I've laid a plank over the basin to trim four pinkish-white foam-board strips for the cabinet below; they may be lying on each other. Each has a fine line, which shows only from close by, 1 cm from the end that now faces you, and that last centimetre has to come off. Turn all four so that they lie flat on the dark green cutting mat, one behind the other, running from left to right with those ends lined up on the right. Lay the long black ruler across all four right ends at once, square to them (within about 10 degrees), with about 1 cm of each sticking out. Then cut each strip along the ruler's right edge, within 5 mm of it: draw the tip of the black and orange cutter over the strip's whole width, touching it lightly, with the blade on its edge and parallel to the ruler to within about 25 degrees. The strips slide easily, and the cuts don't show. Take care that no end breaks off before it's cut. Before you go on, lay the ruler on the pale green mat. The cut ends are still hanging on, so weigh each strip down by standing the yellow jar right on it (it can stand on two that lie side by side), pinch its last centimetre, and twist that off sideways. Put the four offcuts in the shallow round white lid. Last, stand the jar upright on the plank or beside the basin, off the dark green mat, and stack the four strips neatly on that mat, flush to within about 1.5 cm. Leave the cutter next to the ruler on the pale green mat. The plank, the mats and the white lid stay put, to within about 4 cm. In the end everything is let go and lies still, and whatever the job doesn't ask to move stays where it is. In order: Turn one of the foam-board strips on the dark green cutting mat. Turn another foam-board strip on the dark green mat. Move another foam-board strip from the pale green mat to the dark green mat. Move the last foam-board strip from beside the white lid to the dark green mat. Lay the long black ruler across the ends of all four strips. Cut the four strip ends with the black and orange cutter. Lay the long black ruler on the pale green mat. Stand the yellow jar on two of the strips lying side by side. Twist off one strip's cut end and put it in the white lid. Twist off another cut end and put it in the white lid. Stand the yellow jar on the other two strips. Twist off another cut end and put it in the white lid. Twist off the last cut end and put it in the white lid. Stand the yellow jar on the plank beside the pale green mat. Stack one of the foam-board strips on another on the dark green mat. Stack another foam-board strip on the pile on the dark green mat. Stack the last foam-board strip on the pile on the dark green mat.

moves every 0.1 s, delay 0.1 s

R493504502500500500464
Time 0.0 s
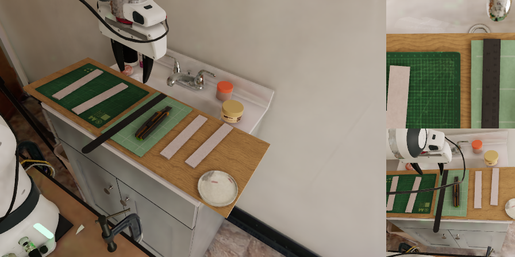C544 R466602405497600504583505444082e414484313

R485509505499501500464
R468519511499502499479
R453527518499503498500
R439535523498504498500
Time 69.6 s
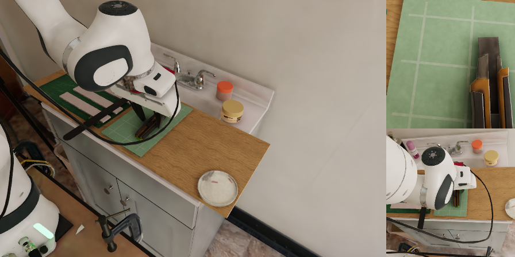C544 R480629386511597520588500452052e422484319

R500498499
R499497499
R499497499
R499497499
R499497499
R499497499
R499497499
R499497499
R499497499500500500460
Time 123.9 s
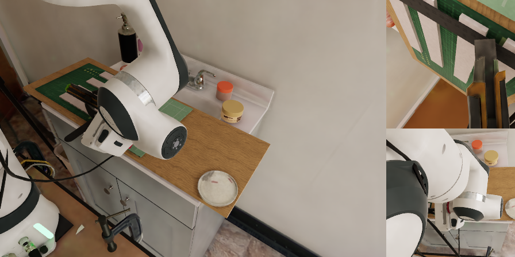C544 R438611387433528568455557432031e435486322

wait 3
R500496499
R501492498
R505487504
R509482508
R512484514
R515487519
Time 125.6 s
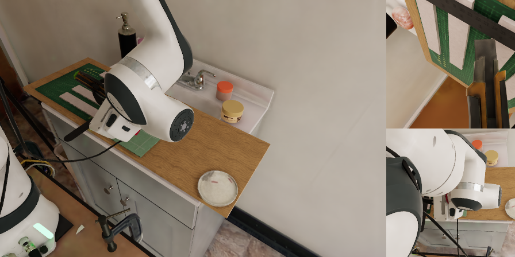C544 R442607394434529569454557432031e433486322

R506510501
R506509501
R504508501
R502506500
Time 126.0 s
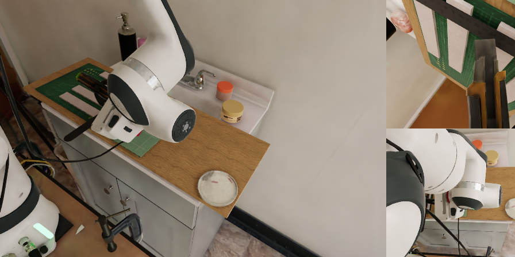C544 R443608394434529569454557432031e435486324

R500503500
hold
R499498500
R499496500
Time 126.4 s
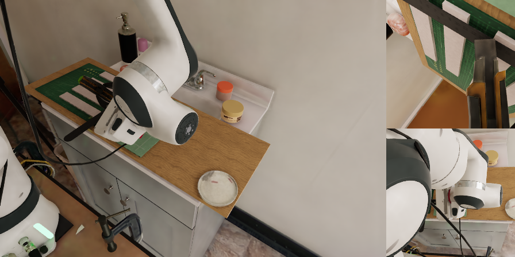C544 R444611394433529568455557431031e437487327

R499496500
R500497499
R500497499
R500497499
R500497499
R500497499
R500499499
R500501500
R500502500
R500504500
R499504500
R499504499
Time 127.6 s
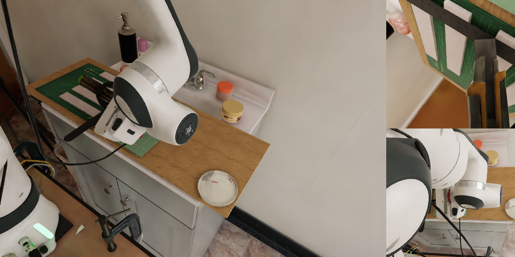C544 R444610395433528568455557432031e437487327

R499504499
R499504499
R499504499
R499504499
R499504499
R499504499
R499504499
R499504499
R499503499
R500503499
hold
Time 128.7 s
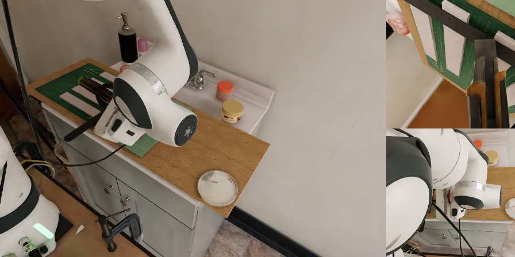C544 R443611394433528569454557432031e438488327

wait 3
R499500497
R497500494
R495500491
R493499488
R491499485
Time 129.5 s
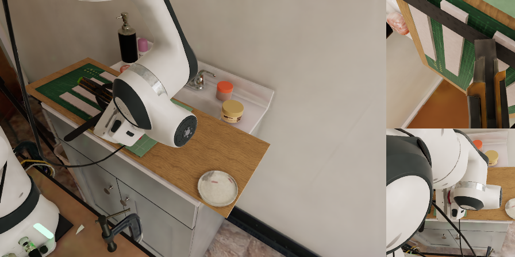C544 R443611394433528569455558432031e438488327

R489499482
R487499480
R486499479
R487499480
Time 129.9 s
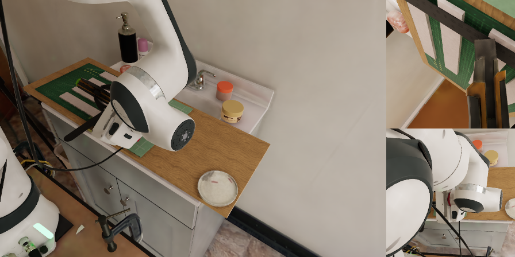C544 R442611393434527570454559434031e438487327

R487498480
R487498479497498500490
R488498480497498500490
R488497480497497499490
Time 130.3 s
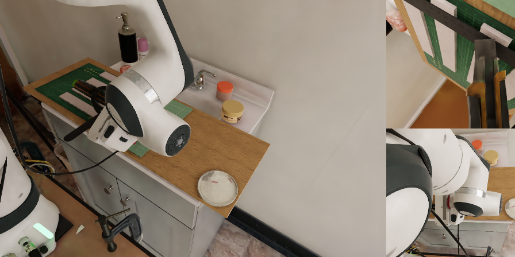C544 R441611391434526571452558434031e437487325

R489496480497497499490
R490496481497497499490
R492496483498497499490
R493496485498498499490
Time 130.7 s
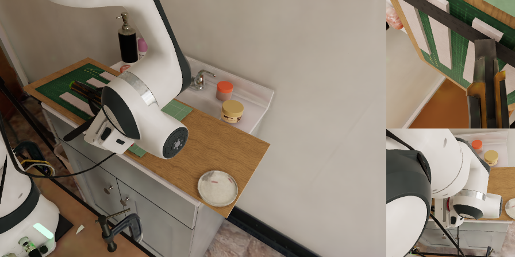C544 R439611389434526571452558434031e437487324

R494496487498498499490
R494496487498497499490
R494496487498497499490
R495496489498498499490
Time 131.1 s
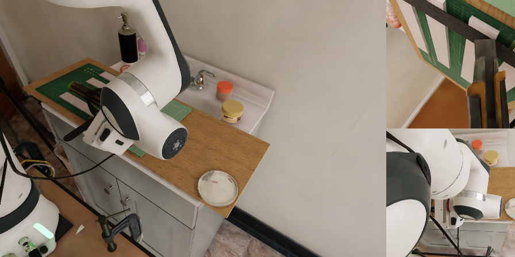C544 R438612387433527569454558433031e436486323

R498494494
R501493499
R502494502
R502496502
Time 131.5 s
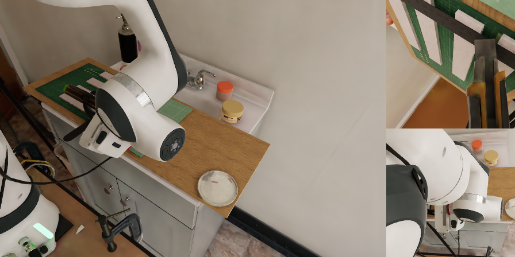C544 R438610385433528569454558432031e434486321

R501499502
hold
R500502500
R500503500
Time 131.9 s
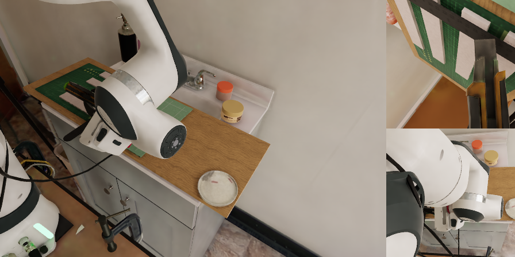C544 R438610386433528569454557432031e433486320

R500503500
R500503500
R500503500
R500503500
R500503500
R500503500
R500498499
R500494498
R498494496
R497494495
R497495495
R497496496
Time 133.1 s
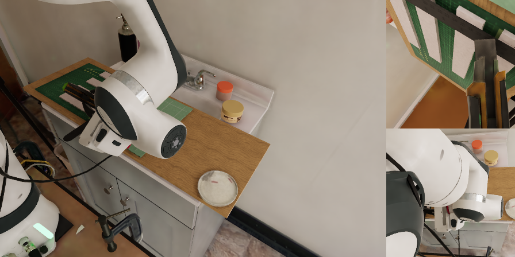C544 R437610385432528568455556431031e433486320

R498497497
R499498498
R500497499
R501497499
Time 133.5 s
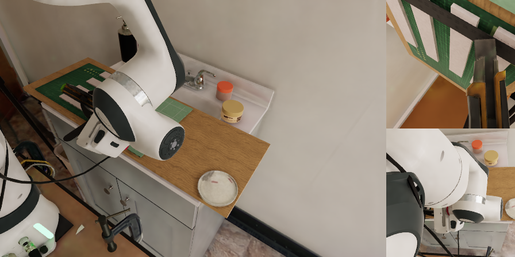C544 R436610384432528568454556431031e433486320

R501497499
R501497499
R501497499
R501497499
R501497500
R500497500
R499497500
R499497500
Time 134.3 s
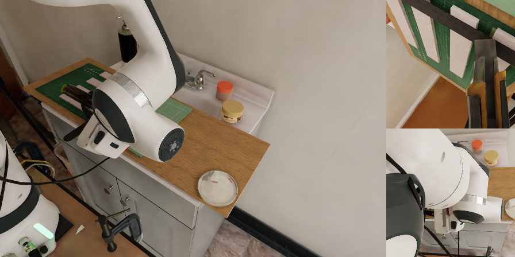C544 R437610384433528568454556431031e433485319

R499497500
hold
hold
hold
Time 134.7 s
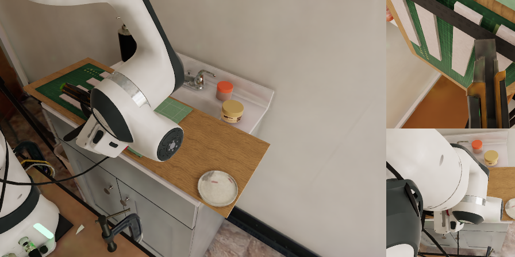C544 R436609384433528569454558432031e432485318

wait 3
R501503500
R501504501
R501506501
R501507501
R500507501
R500507501
R500507501
R500507501
R500506501
R501506501
R501506502
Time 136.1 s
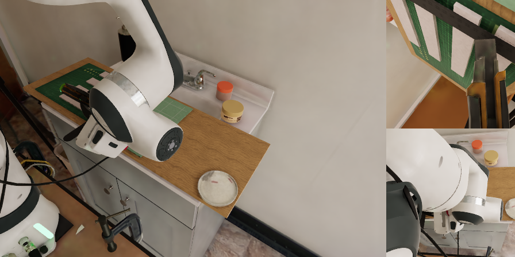C544 R436610384433528569455558432031e432485318

R501506502
R501505502
R502503503
R504500504
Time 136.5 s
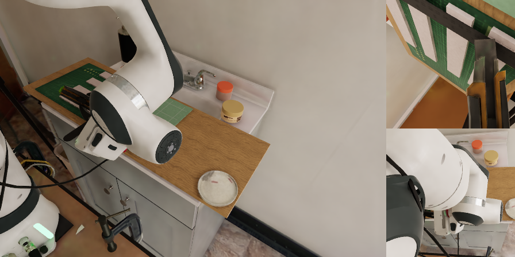C544 R436611383433528568455557432031e433486320

R503500505
R503500504
R503500504
R501500503
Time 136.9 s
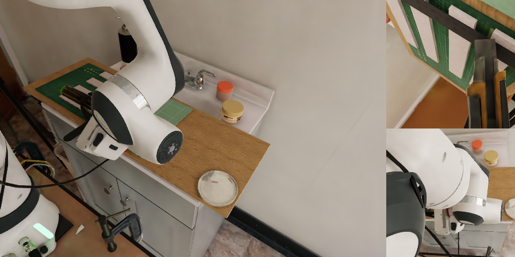C544 R437611384433528569454557432031e434486320

R500501502
hold
hold
hold
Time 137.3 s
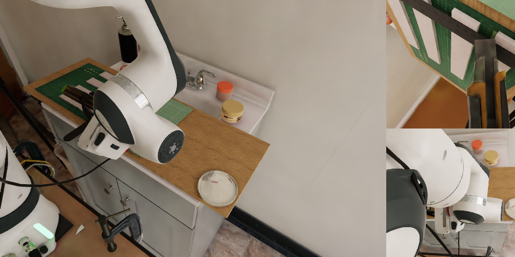C544 R437611384433528569454557432031e434486321

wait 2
R498500499
R498500499
R498500499
R498499499
R499498499
R499496499
R499495498
R498494498
R498494498
R498494498
R498494498
R498494498
R498494498
R498494498
R498494498
R499495498
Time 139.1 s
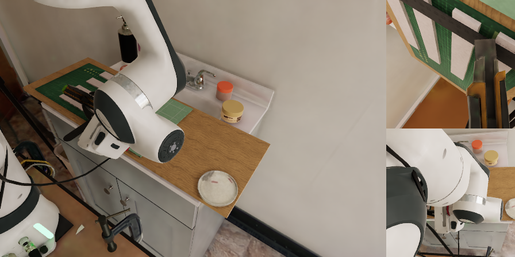C544 R437611385433528569454557432031e434486320

R499496498
R500497498
R501499498
R502501498
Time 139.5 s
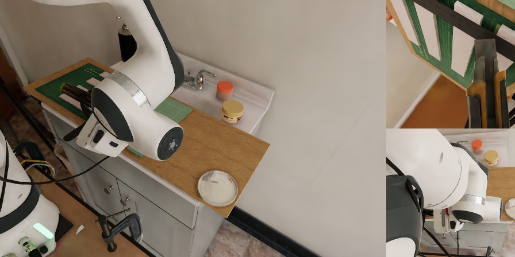C544 R436610384432528568455557432031e432485319

R502502499
R502502499
R502501499
R502501499
hold
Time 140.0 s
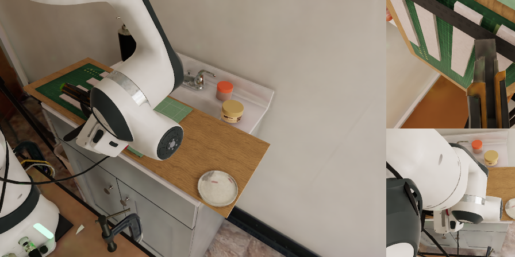C544 R436610384433528569454557432031e432485319

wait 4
R499502500
R499504500
R499505500
R500506500
R500506500
R500506500
R500505501
R501505501
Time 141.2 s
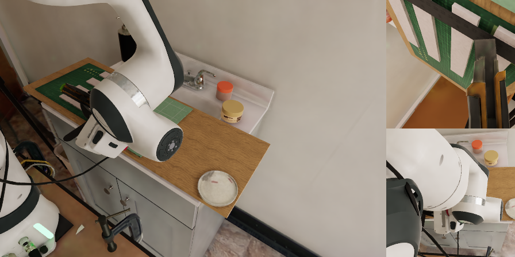C544 R436610384433528569454557432031e433485319

R501505501
R501505501
R501504501
R502502502
R503501503
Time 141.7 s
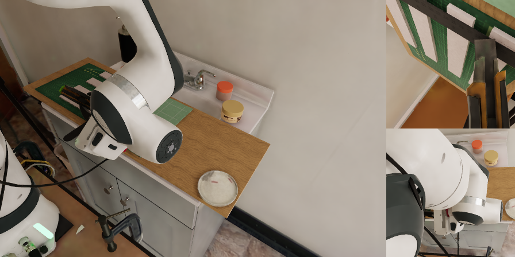C544 R436611383433528568454557432031e433486320

R503501503
R503501503
R502501503
R502501503
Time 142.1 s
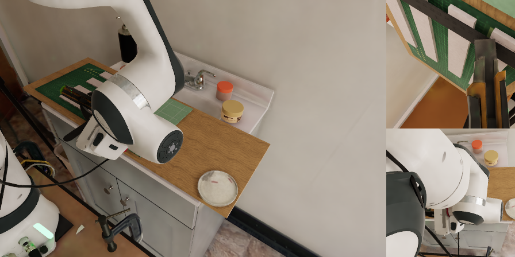C544 R436611383432528568455557432031e434486320

R501500503
R501500502
R501500502
hold
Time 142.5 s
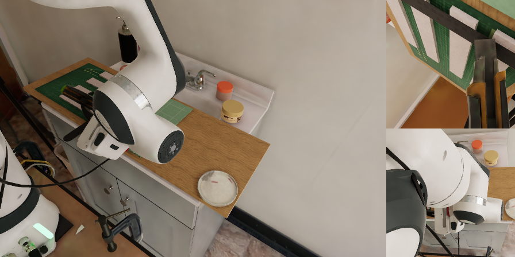C544 R437611384433528569454557432031e434486320

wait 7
R497500497
R495499494
R493499491
R490499487
R488499484
R486499481
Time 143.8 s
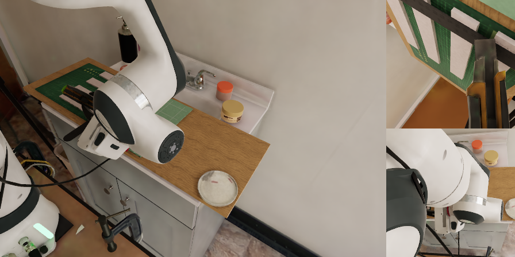C544 R437611384433528569454558432031e434486321

R484499478
R483499477
R483499477
R483498476
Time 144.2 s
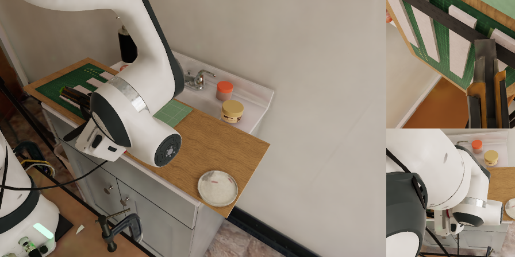C544 R436611383434527570453559434031e434486320

R483498475
R484498476
R486497477
R487496478
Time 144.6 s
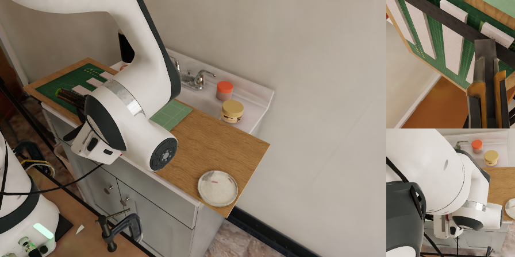C544 R434611381434527570454558433031e433485318

R488496480
R490496482
R491496483
R491496484
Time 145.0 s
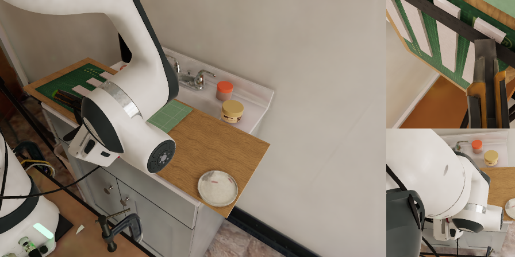C544 R433611379433527569454558433031e432485317

R492496485
R492496485
R493496487
R495496492
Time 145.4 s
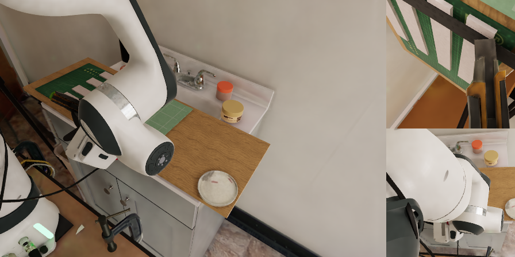C544 R431612376433528568454557431031e431485315

R499492500
R501492503
R503494504
R502496503
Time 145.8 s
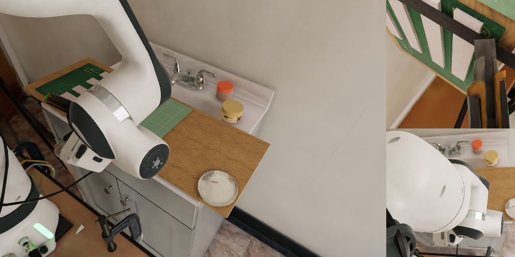C544 R431611375433529569454557432031e428485313

R501498502
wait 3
R503492502
R507484504
R518480506499495493490
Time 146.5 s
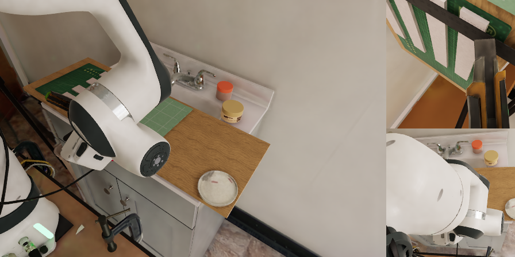C544 R431610375433528569454557432031e427484311

R529478508498492485490
R537486510497487475490
R541496511495483468490
R541504511494481463490
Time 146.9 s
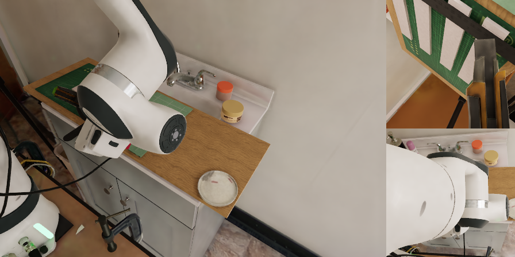C544 R440606377433542561473562427031e420484306

R539508511494479463490
R538510512494479463490
R539511512494478463490
R539511512494478463490
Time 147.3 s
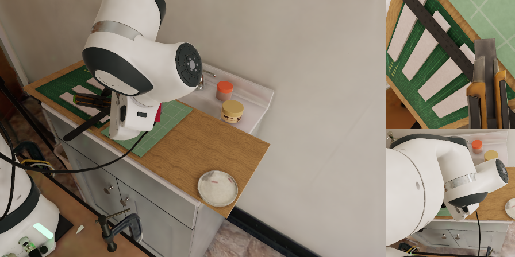C544 R451608378442567546507561421031e414484303

R539511512495477463490
R538511512495477463490
R537511512495476464490
R536511512495475464490
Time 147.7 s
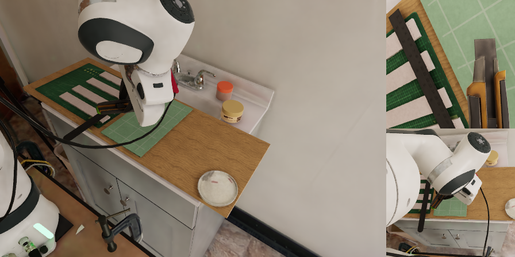C544 R466611381469590529548542423031e410485304

R535512511495475465490
R531513509495476466490
R529515507495477468490
R522525504495482476490
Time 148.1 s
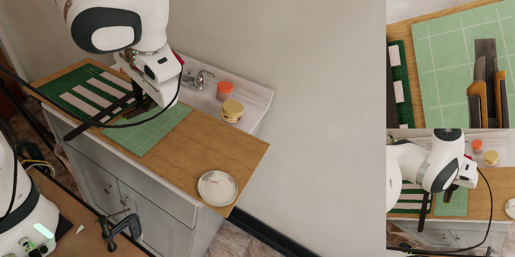C544 R478613385500598522575515436031e408484306

R516535502495486482490
R509540501496491491490
R504543502496495497490
R502539503497496500490
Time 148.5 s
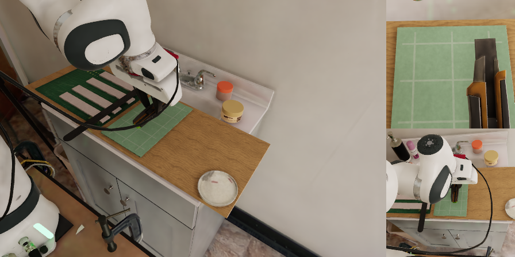C544 R482618384514597521582501443031e410484311

R501535503497497501490
R501529503497497501490
R500525503497497501490
R500521503498497501490
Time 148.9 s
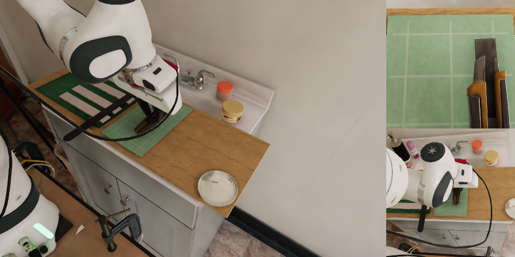C544 R482624384514597520582500443031e416484316

R500518504498497501490
R500516504498497501490
R499515504498497501490
R499514504498497501490
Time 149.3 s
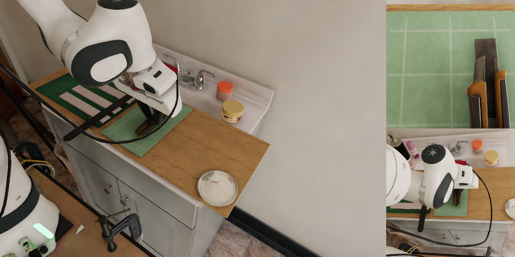C544 R482626384514597520582500443031e417484318

R499513504498497501490
R499513503498497502490
R499513503498497502490
R500513503498497501490
R500511503498498501490
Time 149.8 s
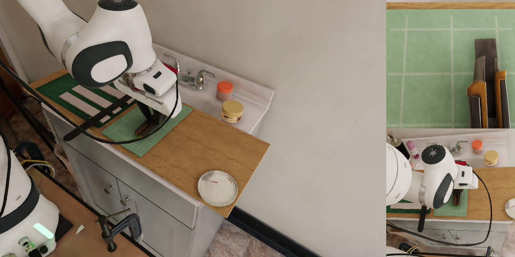C544 R482627385514597520583500444031e419484319

R501508502
R501504500
R502500499
R501498499
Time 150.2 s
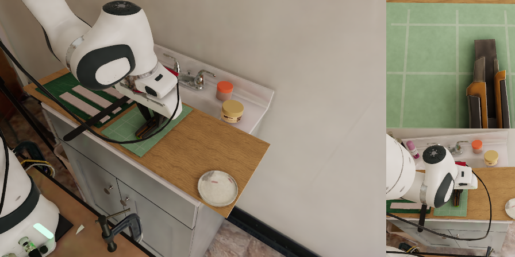C544 R482629386512597519583500445031e421484322

R501498499
R500499498
R499499498
R498499499
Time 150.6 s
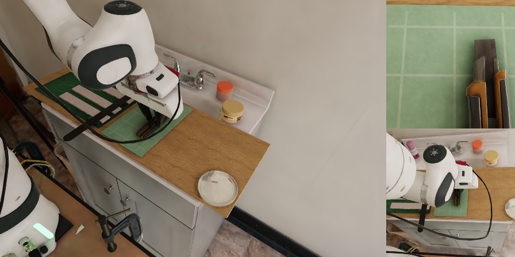C544 R482629386513597519583500445031e421484322

R498499499
R498499499
R498499499
R498499499
R498499499500500500516
R498499499500500500516
R498499499500500500511
R498499499
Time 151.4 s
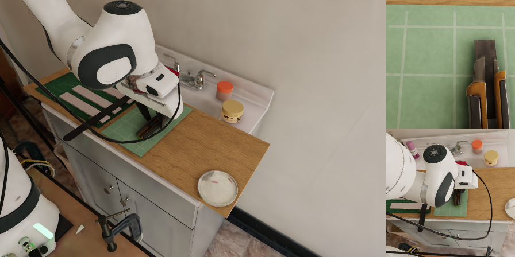C544 R482629386513597519583500445046e421484322

R498499499
R498499498
R498491498
R498483498
R491470505
R483460512
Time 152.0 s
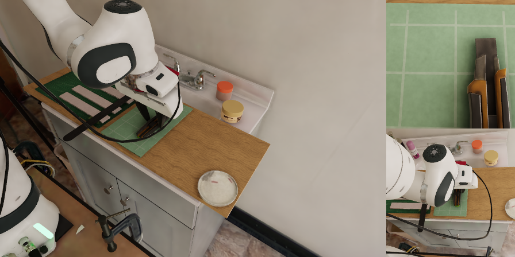C544 R481628385512598518584500445046e418484320

R464466529
R447477542
R435490549495501504494
R431499549489500509494
